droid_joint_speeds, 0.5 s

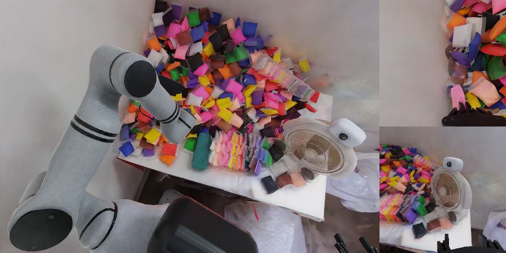R joints -20 100 -23 -100 -91 -106 118, 230 -430 208, 75 28 -60, 37 -93 3, 64. L joints -105 -80 24 -99 -83 72 -293, 363 377 173, 30 74 -60, 37 -67 -65, 7. Camera 130 37 796, 31 17 -94, 47 -88 -1

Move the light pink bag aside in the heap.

[0.00, 0.00, 0.00, 0.00, 0.00, 0.00, 0.00, 0.00, 0.14, -0.17, 0.07, 0.06, 0.09, -0.01, -0.13, 1.00]
